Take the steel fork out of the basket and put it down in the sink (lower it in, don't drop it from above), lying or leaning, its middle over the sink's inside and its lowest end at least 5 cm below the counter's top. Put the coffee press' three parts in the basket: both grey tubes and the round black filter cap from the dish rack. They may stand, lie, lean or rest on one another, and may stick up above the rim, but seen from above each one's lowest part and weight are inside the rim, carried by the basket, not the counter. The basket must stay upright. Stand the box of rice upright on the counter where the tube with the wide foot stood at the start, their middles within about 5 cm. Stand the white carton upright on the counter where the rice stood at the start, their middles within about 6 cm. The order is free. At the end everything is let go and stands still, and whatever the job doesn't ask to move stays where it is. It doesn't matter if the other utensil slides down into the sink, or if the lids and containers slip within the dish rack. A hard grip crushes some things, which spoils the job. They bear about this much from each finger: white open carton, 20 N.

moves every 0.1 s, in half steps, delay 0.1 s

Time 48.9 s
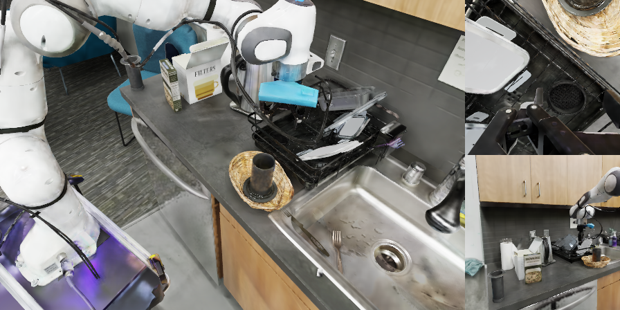C545 R536646426502600503403502523067e423552389

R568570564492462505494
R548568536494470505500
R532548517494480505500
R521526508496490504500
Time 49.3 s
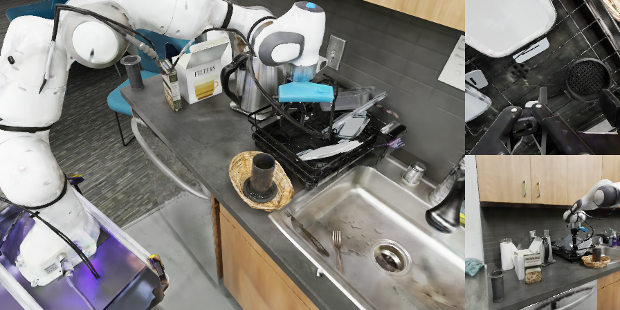C545 R545655436502600501400502505060e433561396

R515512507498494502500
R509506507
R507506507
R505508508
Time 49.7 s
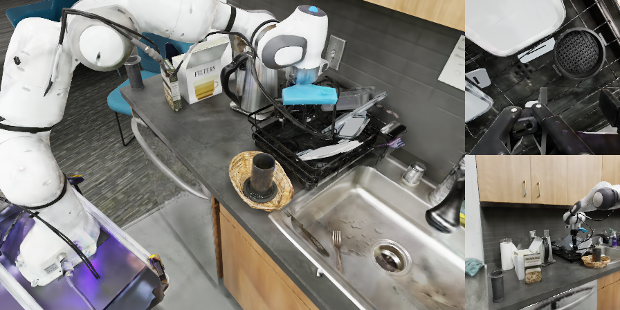C545 R546656436502600501400502502060e434563397

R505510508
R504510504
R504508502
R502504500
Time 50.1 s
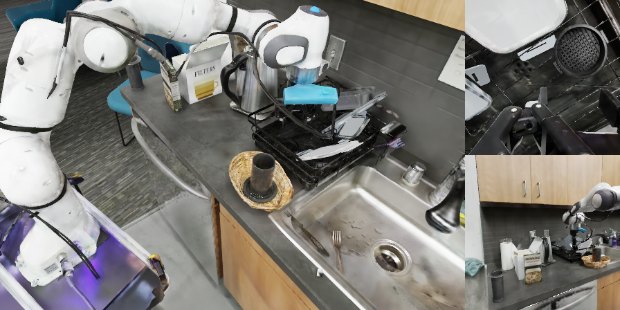C545 R547657437501600500400501501060e435564397

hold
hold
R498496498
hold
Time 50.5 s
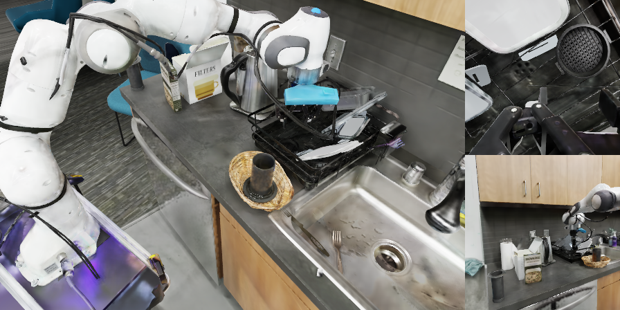C545 R547657437500600500400500501060e436565398

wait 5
R499500494500488500495
R501502490500476500495
R506504481500456500485
R510508473500438500489
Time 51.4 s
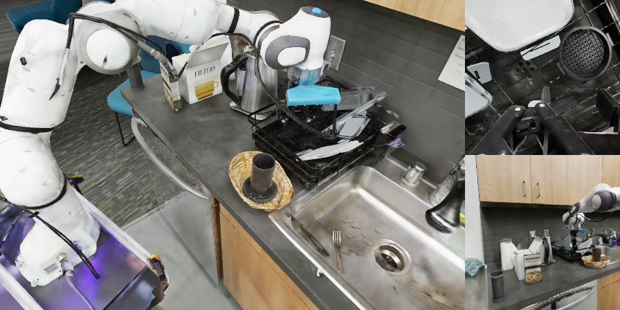C545 R547657436500600500400500494054e436565397

R510510473498432500484
R510512473498432500492
R508526479496448498491
R507538485496464498500
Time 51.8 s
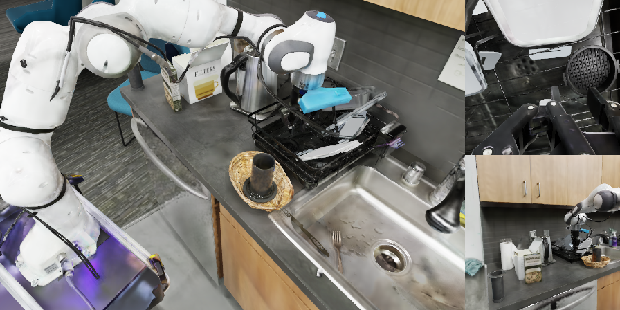C545 R549658432499600502407500463036e438565395

R505556489496478498500
R506568495496488496500
R510568497498494496500
R510562497497496494500
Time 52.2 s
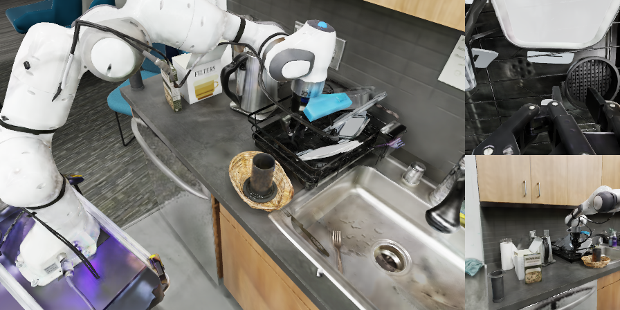C545 R548664431498600501412498453034e439567395

R510542497497498494500
R510526499497498494500
R508514499499498494500
R510508499499498494500
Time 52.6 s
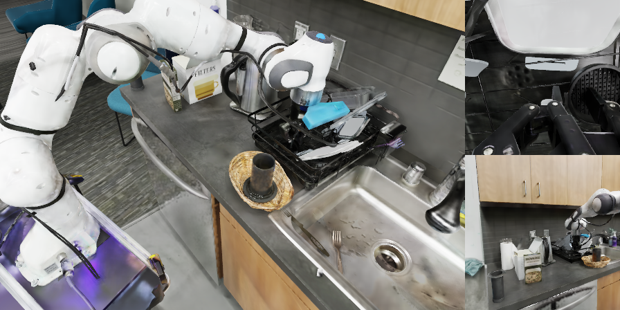C545 R548670431497600501412498452034e440569396

R510508499499498494500
R508508499499498494500
R506508497
R502506498
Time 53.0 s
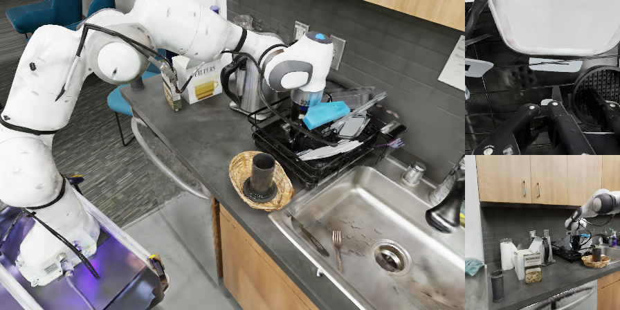C545 R549670431499600501413500452034e441569395

hold
hold
hold
hold
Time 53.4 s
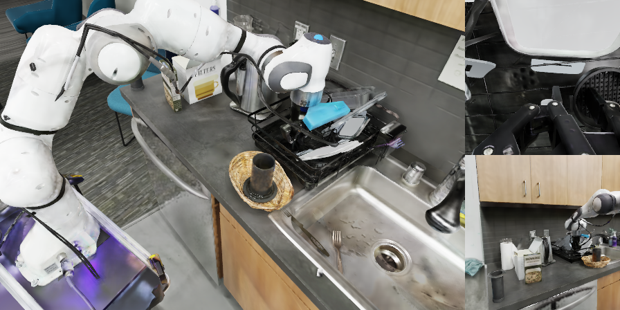C545 R550671431500600500413500451034e441569395

hold
hold
hold
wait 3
R498500500498500502466
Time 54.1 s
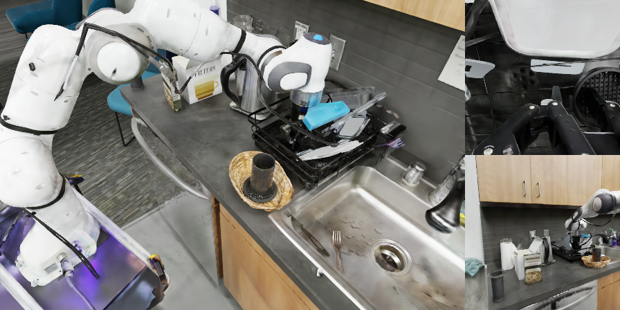C545 R550671431501600501413501451034e440568395

R498500500498500500466
R498502500498502502468
R498502502500502502478
R498504502500502502487
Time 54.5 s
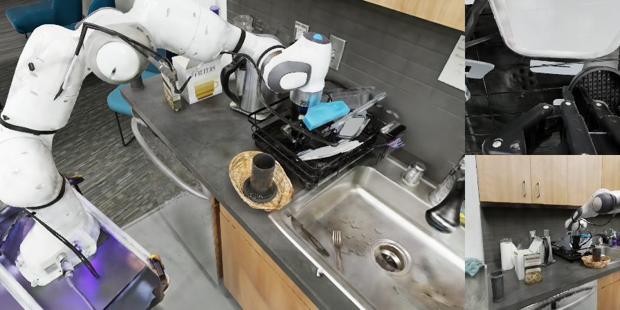C545 R550670430501600500413501451009e440568395

R498502502500502502494
R498502502500502502494
R498502502500502502494
hold
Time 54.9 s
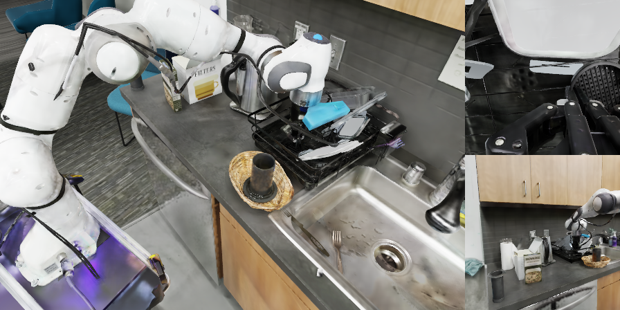C545 R550670430501600500413501451006e440568395

hold
hold
hold
R500476502502500498494
R500450504504500496494
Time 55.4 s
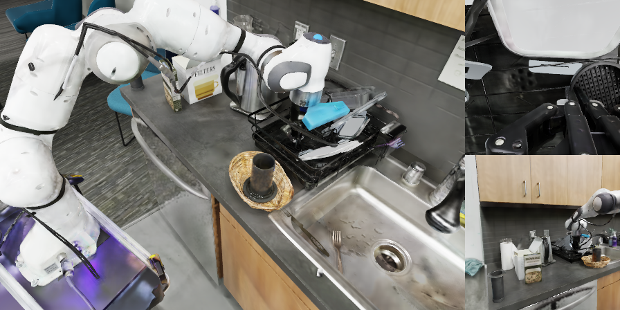C545 R549670430500600500412500452006e440568395

R502396504509500489494
R502346504512498483494
R495314488516498478495
R483306471520498476495
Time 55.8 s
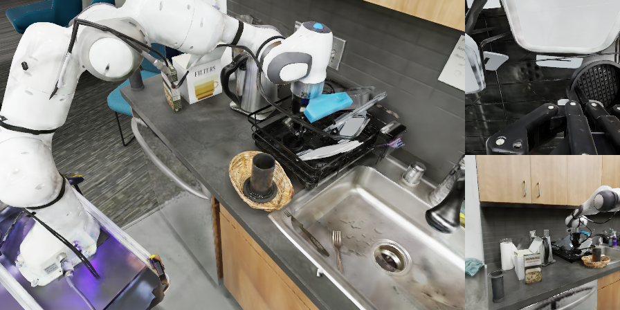C545 R551660431505600503412505452005e437564393

R469344449519520484495
R462386433517540492495
R458430418516562499495
R455458410514574503495
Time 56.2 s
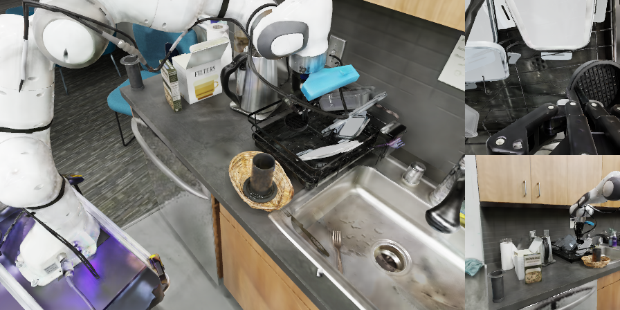C545 R549638425512599509408514464005e427554386

R455474400514580505495
R454480394514582503495
R454480390516584502495
R453480388516584501495
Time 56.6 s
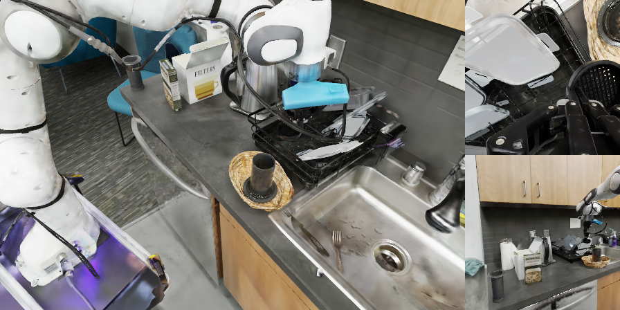C545 R543636409510599508401510504005e421549381

R455480388516586499495
R456480390516586499495
R456486394516586499495
R458492395516584499495
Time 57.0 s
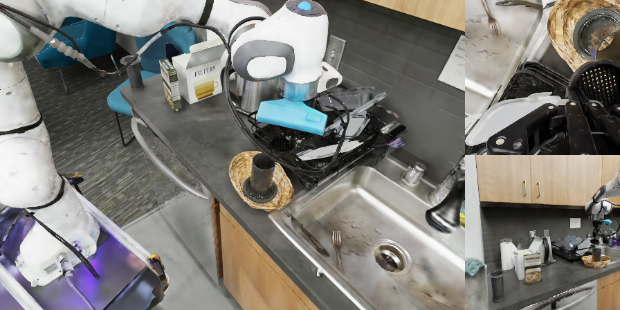C545 R537636391509599508412504547005e414545375

R463504401514584497495
R465516405514584497495
R470524420512576497495
R476526432512568497495
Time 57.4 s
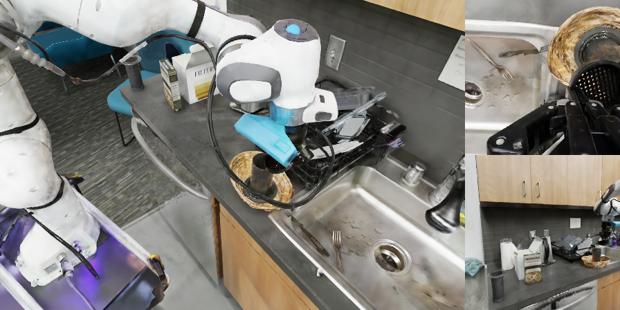C545 R531640375509599509440498580005e409543370

R486518453510552495495
R495510468507538493495
R502496484505522491495
R507486493505512489495
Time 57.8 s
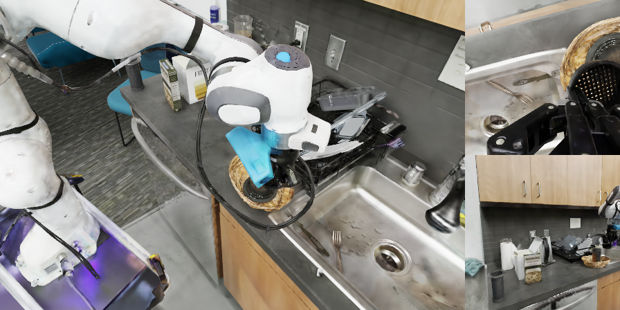C545 R527646368509599509463495593005e407542368

R510480497503506490495
R510480497503504490495
R510478497503502490495
R510480497503502490495
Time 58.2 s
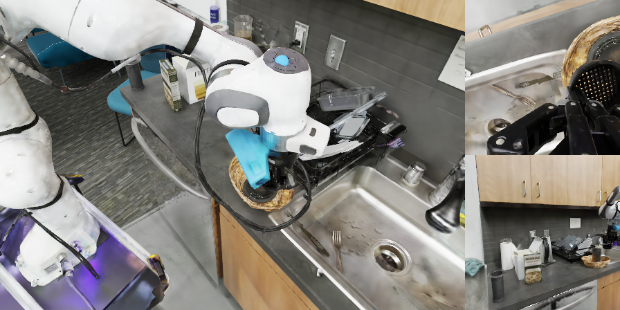C545 R527646367509599509467494594005e407542368

R506482497503500492495
R502488498501500494495
R500494500
hold
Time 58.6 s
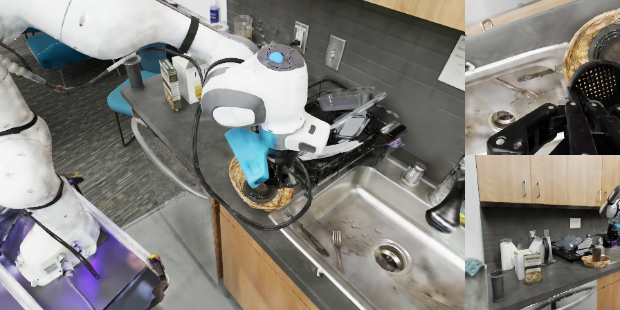C545 R528644367513599510468494594005e405542367

hold
R502504502
R502502502
hold
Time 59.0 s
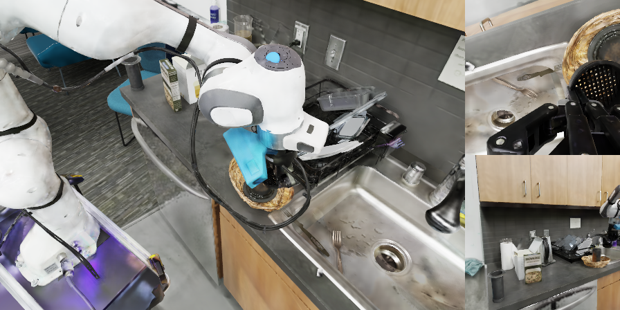C545 R527643367514598511468494594005e405541367

hold
R504502498
R504502498
R504502498
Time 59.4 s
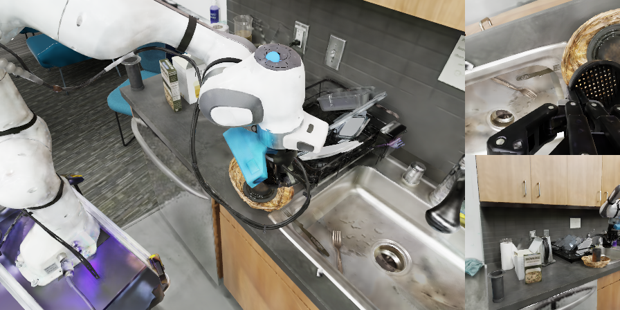C545 R527643367514598511467494594005e405541367

hold
hold
R502524500
R502546502
R501582506
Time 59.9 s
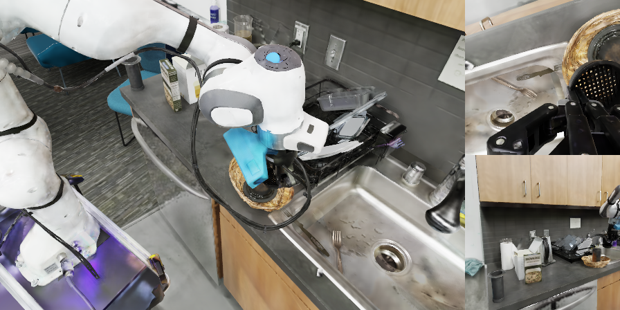C545 R528644367514599510467495594005e406542367

R499608510
R497606512
R497596512
R497570514
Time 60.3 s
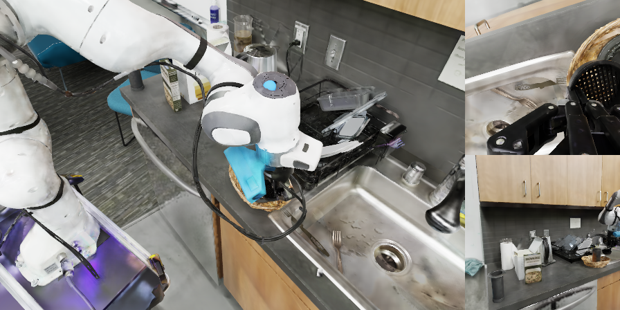C545 R528658368514599509467496594005e411543370

R498550516
R497528514
R497512512
R497504510504500500521
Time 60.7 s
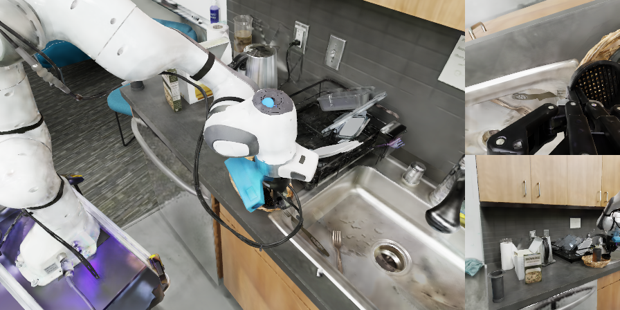C545 R528666369513599509467496594005e415545372

R495504509504500500521
R495504507504500500521
R495504507504500500512
R496502504
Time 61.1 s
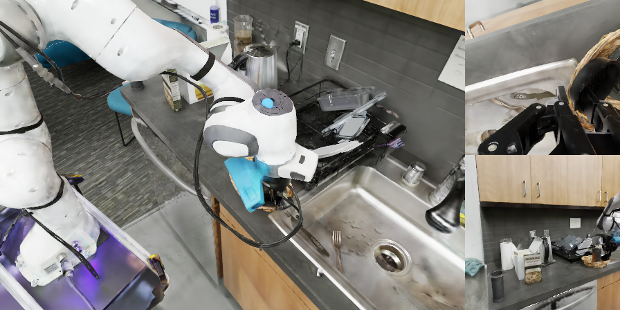C545 R527666370514599510466495594025e415545372

hold
hold
hold
hold
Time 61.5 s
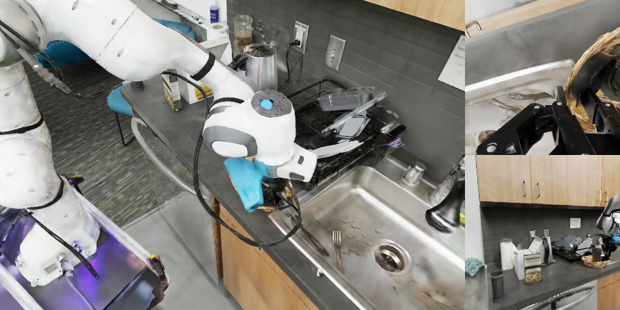C545 R527667370514598511466495594026e415545372

hold
hold
hold
hold
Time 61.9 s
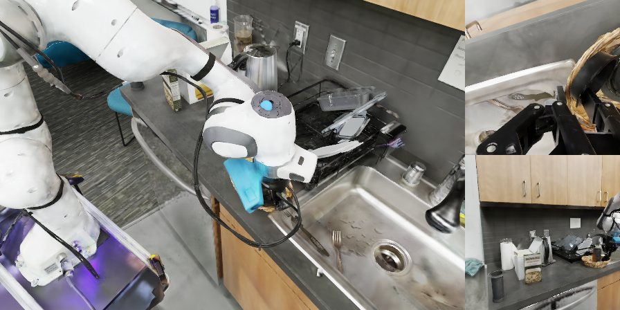C545 R527667370514598511467494594026e415545372

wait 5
R498476502
R498450502498500502500
R491402507
R483362514497502506500
R459358538497504506500
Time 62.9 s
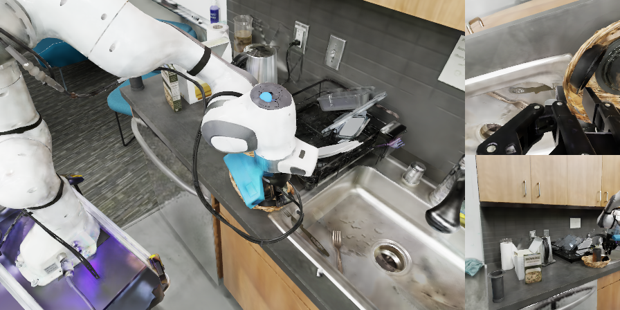C545 R527660370514598511465495594026e411543370

R439370560497504506500
R406414593497504506500
R382454615495504509500
R363488627495504509500
